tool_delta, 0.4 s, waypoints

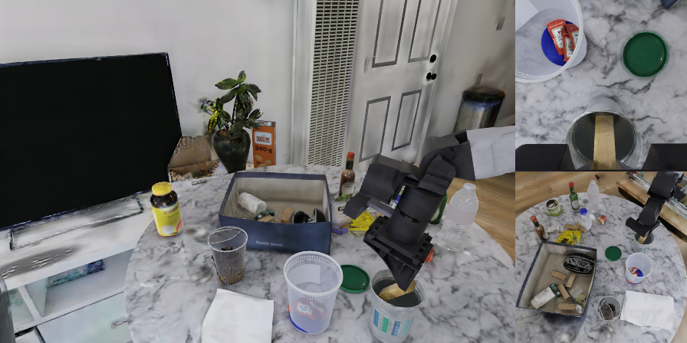R 265 440 410, -16 98 10, 66 3 75, 21. Camera 588, -1 45 89, 100 3 0

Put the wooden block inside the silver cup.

R492500547498491499490
